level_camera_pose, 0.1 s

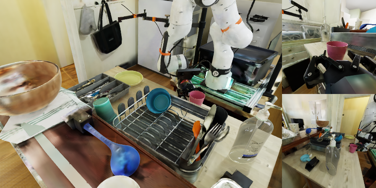R 279 564 746, 16 1 -99, -99 0 -16, 89. Camera 611, 0 57 82, 100 0 0
R570641436516501401401500484089

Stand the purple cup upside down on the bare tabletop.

R570643435517502402402500483089
